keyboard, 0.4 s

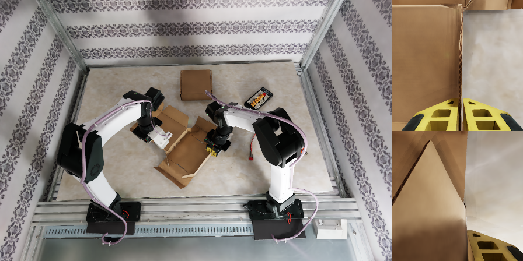R 44 913 402, -29 92 -26, 80 8 -60, 2. L -204 842 443, -3 100 0, -60 -2 -80, 1. Camera 936, -2 87 49, 100 2 0

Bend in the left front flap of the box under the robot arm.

R> x2 L> a1 r1 w1 e1 x1
